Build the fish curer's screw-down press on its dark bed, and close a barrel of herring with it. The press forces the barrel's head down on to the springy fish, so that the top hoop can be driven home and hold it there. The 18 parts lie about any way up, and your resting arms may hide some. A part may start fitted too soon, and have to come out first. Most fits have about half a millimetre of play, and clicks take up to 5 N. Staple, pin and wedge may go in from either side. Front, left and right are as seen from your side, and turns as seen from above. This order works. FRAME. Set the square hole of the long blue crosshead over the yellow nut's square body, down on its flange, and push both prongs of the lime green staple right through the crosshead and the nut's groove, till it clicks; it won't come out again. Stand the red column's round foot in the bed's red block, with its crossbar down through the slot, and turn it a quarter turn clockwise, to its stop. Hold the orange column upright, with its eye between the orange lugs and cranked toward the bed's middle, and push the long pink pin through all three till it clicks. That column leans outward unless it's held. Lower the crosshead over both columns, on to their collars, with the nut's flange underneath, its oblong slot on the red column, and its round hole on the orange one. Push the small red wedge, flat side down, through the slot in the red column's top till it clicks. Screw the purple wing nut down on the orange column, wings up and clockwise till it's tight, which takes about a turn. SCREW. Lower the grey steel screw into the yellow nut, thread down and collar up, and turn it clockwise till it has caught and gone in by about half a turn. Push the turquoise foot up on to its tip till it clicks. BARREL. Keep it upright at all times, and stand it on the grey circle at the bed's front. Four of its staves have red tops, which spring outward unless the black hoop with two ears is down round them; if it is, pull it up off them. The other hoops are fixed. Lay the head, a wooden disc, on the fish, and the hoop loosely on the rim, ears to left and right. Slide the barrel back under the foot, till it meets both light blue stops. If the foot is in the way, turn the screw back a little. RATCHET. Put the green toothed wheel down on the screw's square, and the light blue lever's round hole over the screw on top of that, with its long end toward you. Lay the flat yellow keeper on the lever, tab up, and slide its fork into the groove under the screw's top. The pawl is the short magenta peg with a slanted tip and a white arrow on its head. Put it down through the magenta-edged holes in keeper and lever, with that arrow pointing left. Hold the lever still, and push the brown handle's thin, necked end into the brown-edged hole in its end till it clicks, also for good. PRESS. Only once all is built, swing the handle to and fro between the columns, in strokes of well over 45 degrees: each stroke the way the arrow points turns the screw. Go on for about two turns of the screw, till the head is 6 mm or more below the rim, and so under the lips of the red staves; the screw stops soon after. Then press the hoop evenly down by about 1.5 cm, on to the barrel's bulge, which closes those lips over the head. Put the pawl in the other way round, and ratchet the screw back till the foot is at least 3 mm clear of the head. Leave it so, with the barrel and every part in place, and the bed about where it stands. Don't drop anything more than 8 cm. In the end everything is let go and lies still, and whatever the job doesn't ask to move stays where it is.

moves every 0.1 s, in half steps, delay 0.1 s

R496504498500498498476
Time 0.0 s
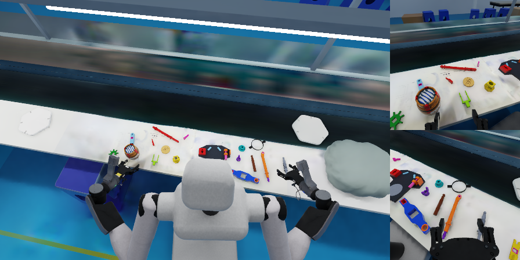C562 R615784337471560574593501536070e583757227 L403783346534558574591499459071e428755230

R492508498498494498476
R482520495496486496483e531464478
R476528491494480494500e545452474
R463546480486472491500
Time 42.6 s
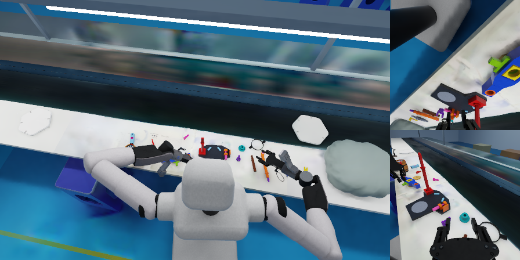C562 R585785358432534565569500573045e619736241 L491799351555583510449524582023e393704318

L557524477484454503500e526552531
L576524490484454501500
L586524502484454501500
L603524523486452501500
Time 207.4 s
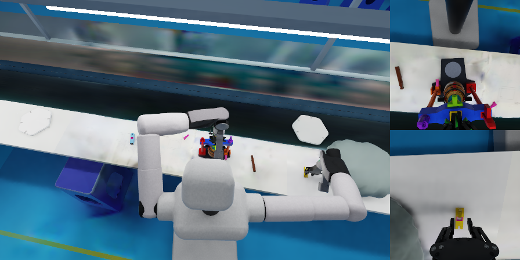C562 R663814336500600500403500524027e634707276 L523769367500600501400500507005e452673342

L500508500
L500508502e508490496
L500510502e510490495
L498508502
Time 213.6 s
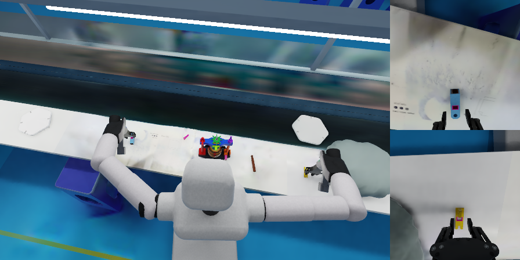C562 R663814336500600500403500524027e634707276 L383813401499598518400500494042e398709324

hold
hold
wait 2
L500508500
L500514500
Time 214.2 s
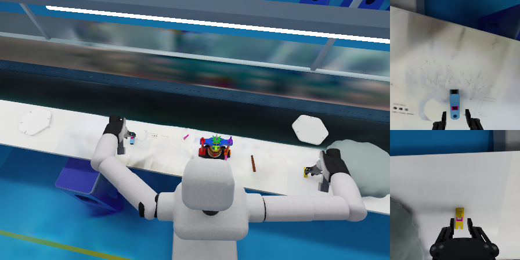C562 R663814336500600500403500524027e634707276 L383814401499598518400500494042e398709324

L500528504
L500538506
L500540504
L500536504
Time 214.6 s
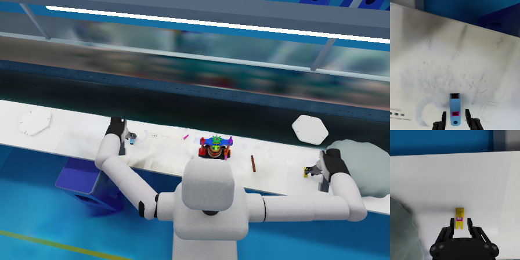C562 R663814336500600500403500524027e634707276 L383820402499598517400500494042e401713327

L500526504
L500520504
L500510502
L500504502
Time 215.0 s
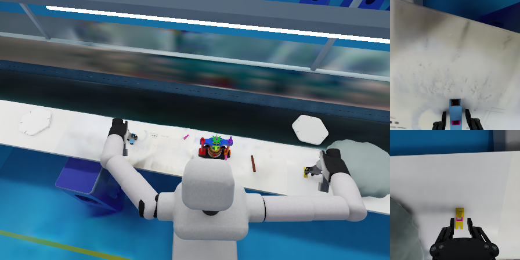C562 R663814336500600500403500524027e634707276 L383824403499599517400500494042e403717329

L500500502500500498460
L500500502500500500460
L498500500500500500471
L500500500500500500477
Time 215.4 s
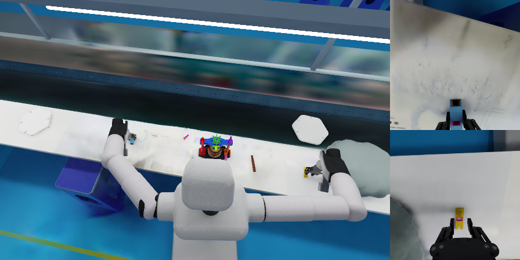C562 R663814336500600500403500524027e634707276 L383824403499599517400500494024e404717329

L500500500500500500477
L498500500500500500477
hold
hold
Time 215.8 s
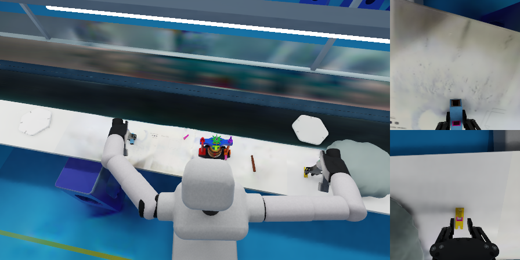C562 R663814336500600500403500524027e634707276 L383824403499599517400500494024e404717329

hold
hold
L500492500
L500482500
L502458500
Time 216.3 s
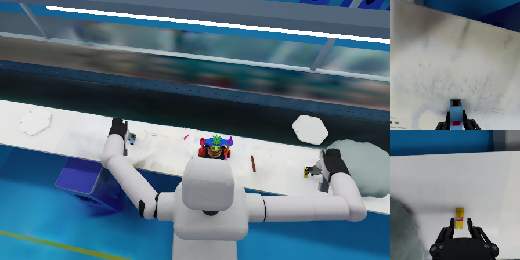C562 R663814336500600500403500524027e634707276 L383823403499599517400500494024e403716328

L506440500
L534424492502496500490
L561416485502494498490
L593408477502496496490
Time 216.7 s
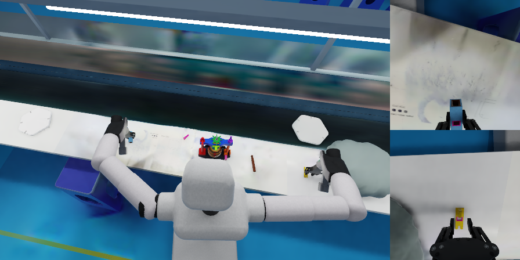C562 R663814336500600500403500524027e634707276 L388810400497599516400499491024e396707322

L599404473504496498490
L609406470504496496490
L609410470504496498490
L611416472504496498490
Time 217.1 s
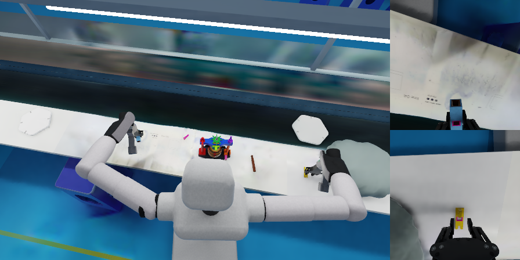C562 R663814336500600500403500524027e634707276 L407793393497599517401499485024e390699313

L613422472502496498490
L615432472502496500490
L619436474
L623442472502498500490e515482521
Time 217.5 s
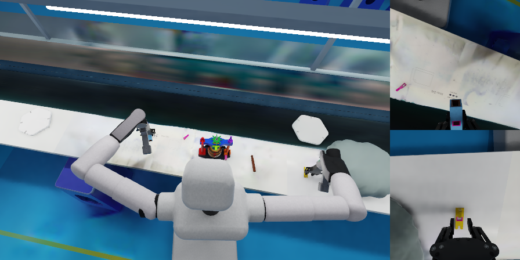C562 R663814336500600500403500524027e634707276 L426781388497599517402500481024e390694311

L623442474e524478531
L627448471502498500490
L627448473502498500490
L629452473502498500490
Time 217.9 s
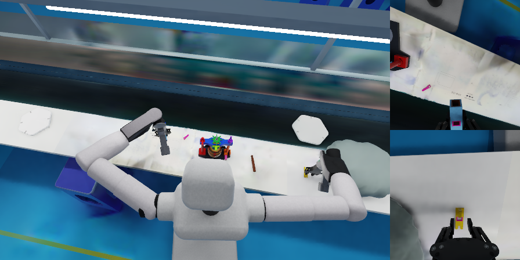C562 R663814336500600500403500524027e634707276 L451771382496598517403500477024e395689318

L627456473
L629464473502498502490e579446554
L631466475e591442553
L629468477502500502490
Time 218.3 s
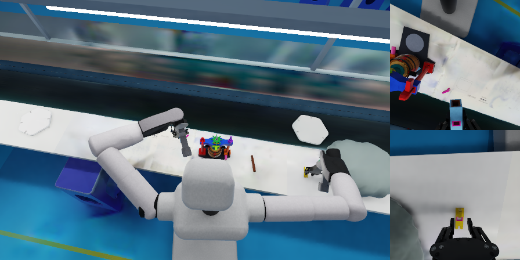C562 R663814336500600500403500524027e634707276 L479763376495598517404500474024e411680330

L629470479502498500490
L631472477502496500490
L631472477e618462528
L631472475502498500490e623462518
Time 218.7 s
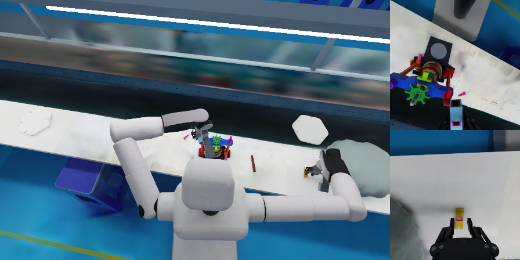C562 R663814336500600500403500524027e634707276 L502758372495598517404500471024e429674337

L629470481504496500490
L599494483
L569516488
L532526494e546486494
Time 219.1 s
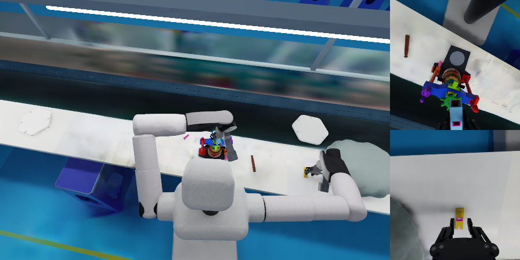C562 R663814336500600500403500524027e634707276 L524755368495598519405501469024e449670340

L512524497e531476486
L496508506
hold
hold
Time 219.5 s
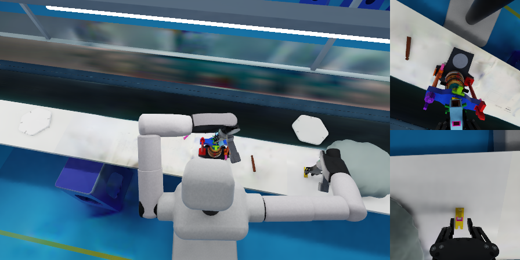C562 R663814336500600500403500524027e634707276 L526759368494598518405500469024e454668339

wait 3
L500504500
L498508500
L496508500e509484490
L496510500e511482487
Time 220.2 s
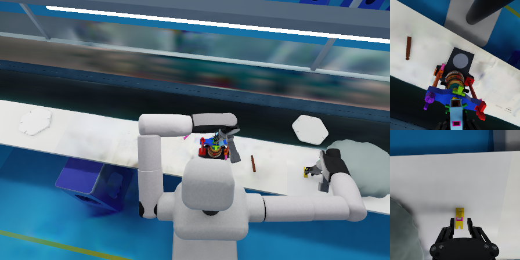C562 R663814336500600500403500524027e634707276 L527760367495598518405501469024e454668339

L496506502
L498508500
L498508498
L498510498
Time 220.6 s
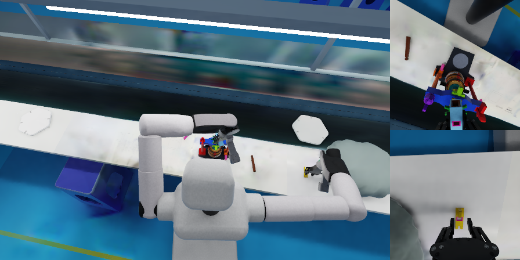C562 R663814336500600500403500524027e634707276 L526761368495598519405501469024e455666337

L498512500e510492493
L498510500e512490493
L498506502
L500508500
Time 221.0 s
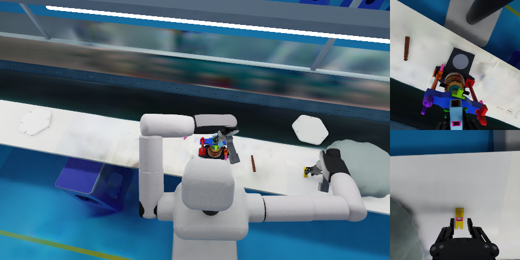C562 R663814336500600500403500524027e634707276 L526763368495598518405501469024e457665337

L500510500
L498510500
L498510500
L498510500
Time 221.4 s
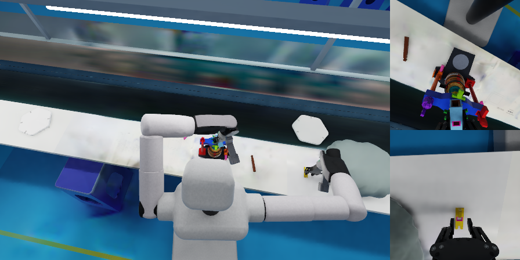C562 R663814336500600500403500524027e634707276 L526764368495598518405501469024e457665337

L498512500
L498510500
L500510500
L500510500
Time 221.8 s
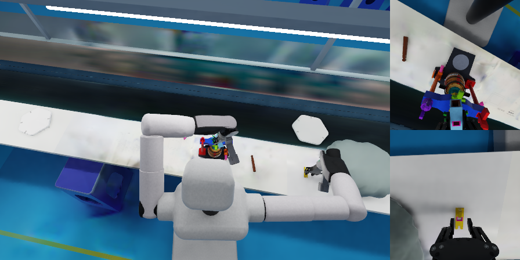C562 R663814336500600500403500524027e634707276 L526766368495598518405501469024e457666337

L500512500
L498510500
L498510500
L498510500
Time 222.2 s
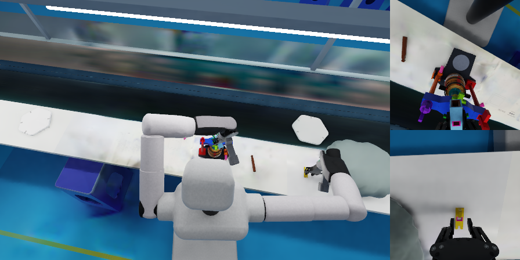C562 R663814336500600500403500524027e634707276 L526768368495598518405501469024e458667338

L498508500
L500504500
hold
hold
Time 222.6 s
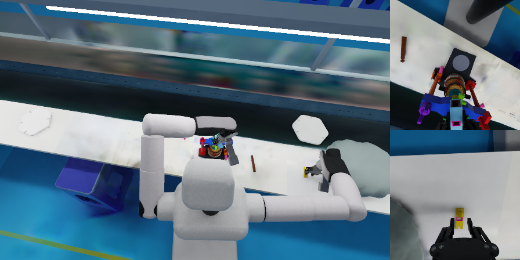C562 R663814336500600500403500524027e634707276 L526769368495598518405501469024e458667338

hold
hold
L498502500500498500519
L498502500500500500519
L500502500500500500517
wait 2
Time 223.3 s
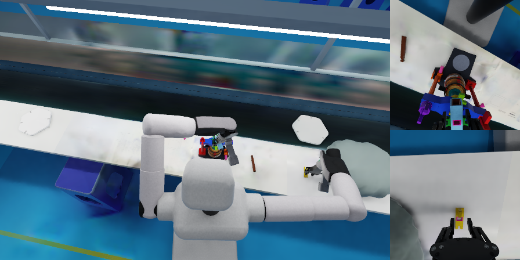C562 R663814336500600500403500524027e634707276 L526769368495598518405501469041e458667338

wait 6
R500506500
R500510498
R502524496
R504532496
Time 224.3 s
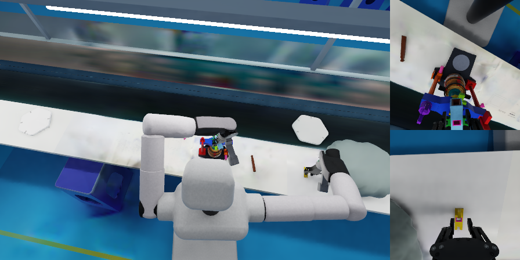C562 R663816336500600501403500524027e634707277 L526769368495598519405501469042e458668338

R504534496
R504532496
R502526496
R502520496
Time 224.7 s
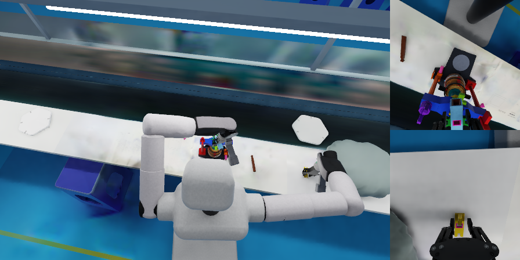C562 R663821336500600500403500524027e634708280 L526769368495598519405501469042e458668338

R502510496
R504504498
R504500498502502500473
R502500498502502500473
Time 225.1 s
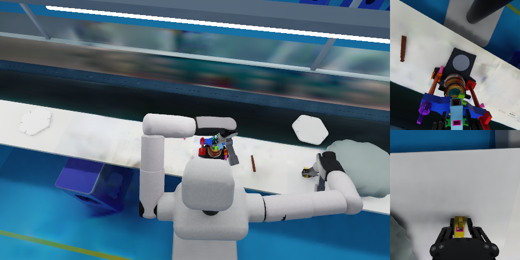C562 R663823336500600500403500524022e633708281 L526769368495598519405501469042e458668338

R502500498500500500484
R500500500500500500494
R500500500500500500494
R500500498500500500494
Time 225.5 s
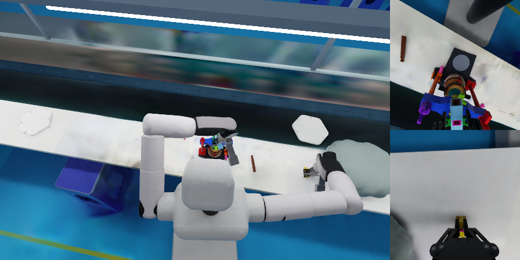C562 R663823336500600501403500524007e633708281 L526769368495598519405501469042e458667338

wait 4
R500492500 L500490498
R500482500 L500482496
R498460506 L500452492
R495442510 L499428490502502500500
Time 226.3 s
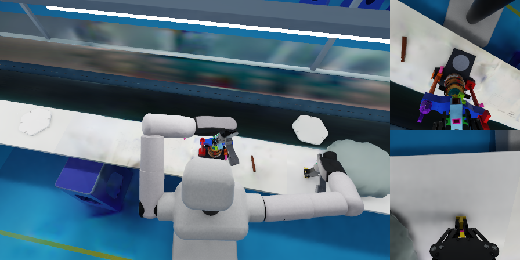C562 R663821334500600499403500524007e634708279 L526766367494598518405500469042e456666337

R465434530508498506494 L469418516508522496488
R440434547512494509494 L436422537513540489488
R417434562517490511494 L413438553517544487492
R407434569517488513494 L408454551517544489500
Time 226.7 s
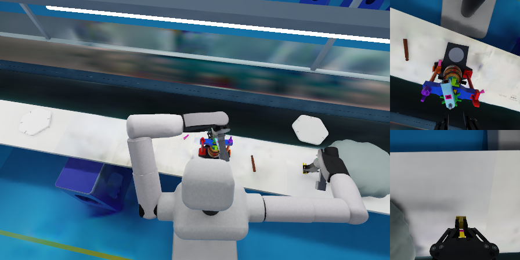C562 R653808341495600505402494520007e634707272 L516751373505596526401507493031e440661332

R401434569517486515494 L406492549518544491500
R403434569517488515494 L406520549519544489500
R401434565517488515494 L406560543518542491500
R401438561517486513494 L408584541518538493500
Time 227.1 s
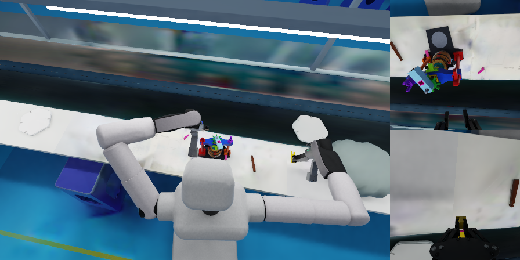C562 R635796353484598514402483512007e634707271 L501751383520591536404512524031e419665326

R396444549511486513494 L418606532516532495500e407604489
R392444544509486514494 L427614528514528495500e419610488
R388448534507484512494 L441622519512524495500
R385450528505484512494 L443626521512520497500
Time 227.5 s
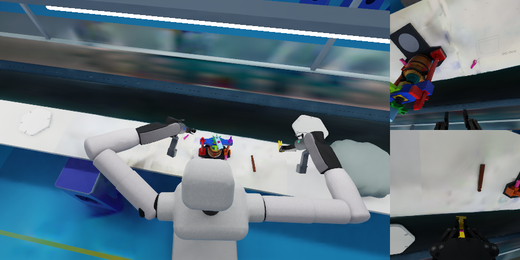C562 R612783364472593523404471500007e634706273 L485773392534584543415509551031e402684324

R383450524505484512494 L445628521512518497500
R383448522505482510494 L445630521512518497500e478588497
R379446518504482506494 L447622519510516499500e484588497
R379444516504482504494 L451616519510514497500
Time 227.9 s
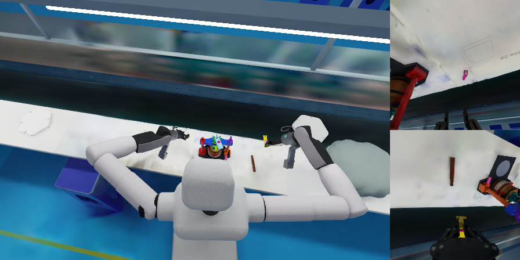C562 R588773368463590523407465490007e633706279 L476797396542578545423504564031e398698324

R376448508502482496494 L461592518510512499500
R378452500499484488494 L465578512506508502500
R373454488497482480494 L478550509504506502500e500538500
R375458482497482474494 L482534505502504502500e498532494
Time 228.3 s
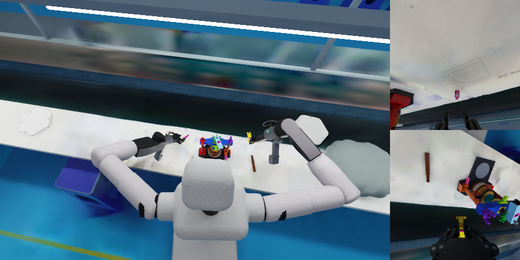C562 R567765367466592518406469483007e631706291 L470811399546575547428501570031e399707325

R373460474494482470494e447468629 L490514505
R374460470492482466494e421416634 L492504504
R372462468492482464494 L496498504
R385460478496484460494 L496498504
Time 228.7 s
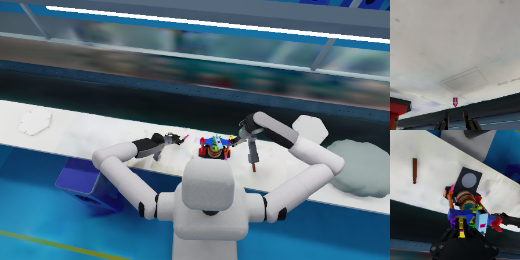C562 R542759361484598508404486475007e620696314 L469814399547575546429501571031e398710325

R426496494499488474494 L496498504
R466532508503494486494e438458533 L498498504
R492542504e473480511
R498526504
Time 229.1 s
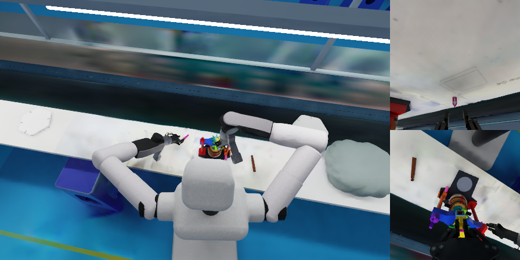C562 R529762359499600506405500469007e602680327 L469814399547575546429500571031e398710324

R500510506
hold
hold
hold
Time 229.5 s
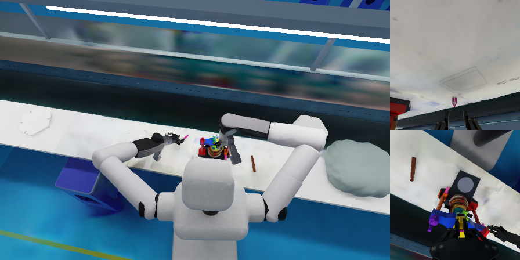C562 R529763359499600506405501469007e601679328 L469814399547575547429500571031e398710324

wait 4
R500502500498500500494
R498506502496498500494
R498506502e482474499
R498504504e478462495
R502496508
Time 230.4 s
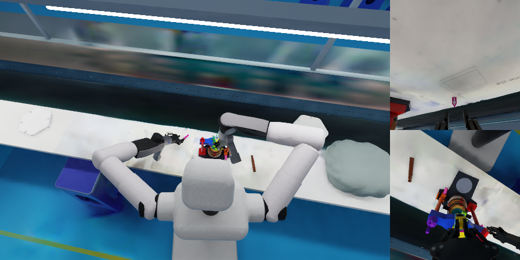C562 R528764360498600504405500468007e599677328 L469814399547575547429500571031e398710324

R503494510
R499494510e480470495
R498496506500502498494e478464493
R502494508
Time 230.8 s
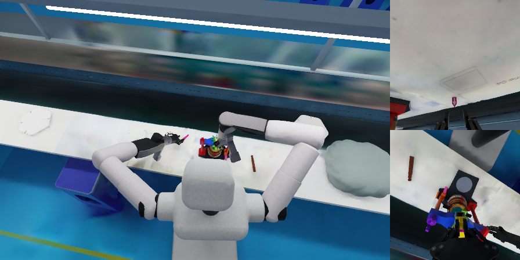C562 R528764361499600504405500468007e597673327 L469814399547575547429500571031e398710324

R501496510
R499496510
R496496508498500500494e482478497
R496498504e480474495
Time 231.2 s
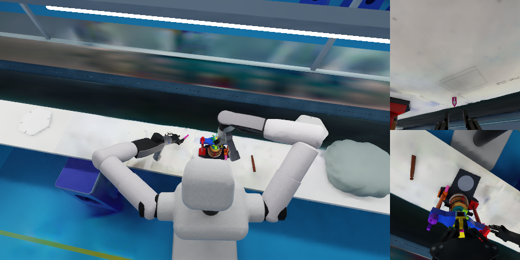C562 R528763362500600503405501469007e594670327 L469814399547575547429500571031e398710324

R501494510
R501494510
R499494512498500500494
R499494514496500498494
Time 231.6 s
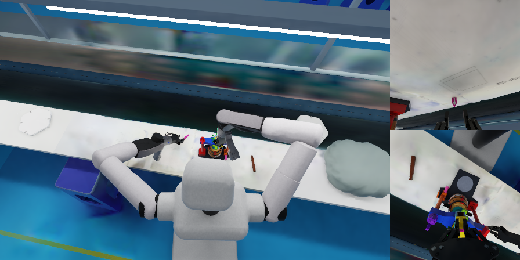C562 R527763363500600502405500468007e591667327 L469814399547575547429500571031e398710324

R499494512496500498494e478488503
R499496512494502498494e476488503
R499494510
R499496512
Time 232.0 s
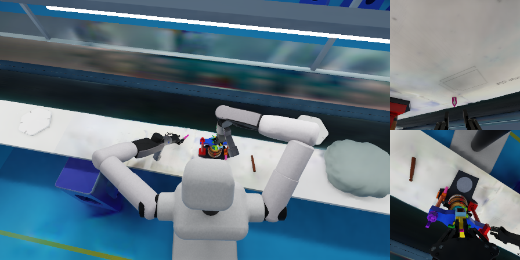C562 R527763365501600497405500469007e588666328 L469814399547575547429500571031e398710324

R498496506
R500498504
hold
hold
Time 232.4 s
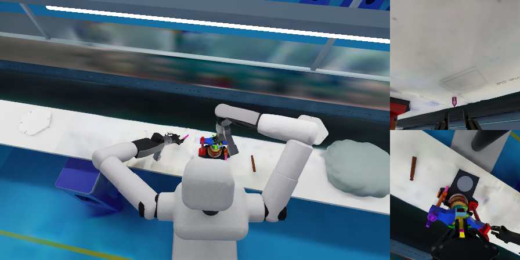C562 R527762365501600497405500469007e587666328 L469814399547575547429500571031e398710324

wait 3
R500498502500498500520
R498498502500498500520
R498500500500500500516
hold
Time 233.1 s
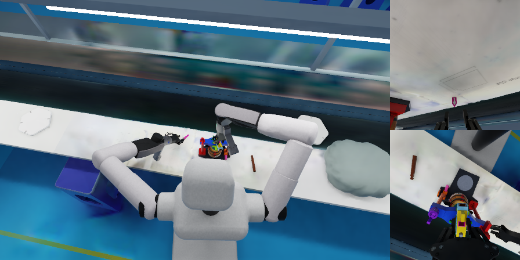C562 R527762366501600498405500469024e587666328 L469814399547575547429500571031e398710324

hold
hold
hold
hold
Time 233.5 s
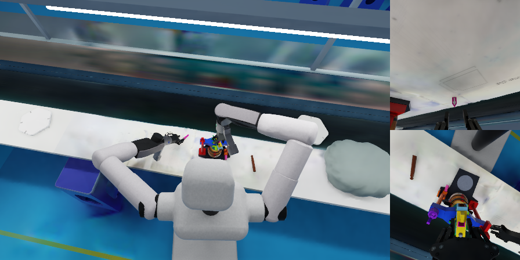C562 R527762366501600497405500469025e587666328 L469814399547575547429500571031e399710325

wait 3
L502506502
L506510506
L515520511
L521526515
L521528515
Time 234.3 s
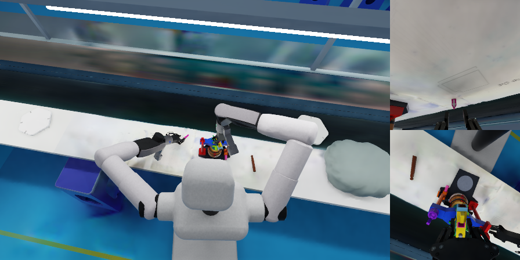C562 R527762366501600497405500468025e587666328 L471817402547575547429500571031e401712327

L517528513
L512522509
L510516505
L508508502
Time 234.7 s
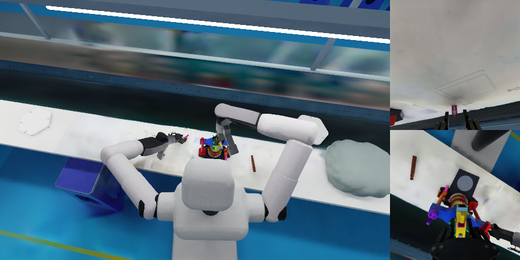C562 R527762366501600497405500468025e587666328 L473821404546575547429500570031e405715330

L504504500
L502502498500502498470
L502500498500502498470
L500502498500500500481
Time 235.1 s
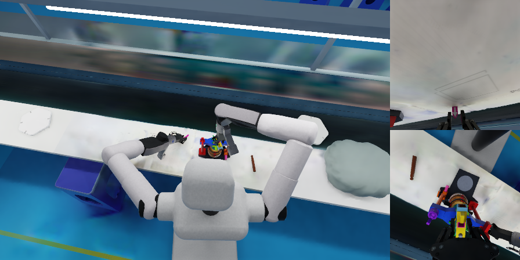C562 R527762366501600497405500468025e587666328 L474821404547575547429500571015e405715330

L500502498500500500490
L502502498500500500490
L502502496500500500490
hold
hold
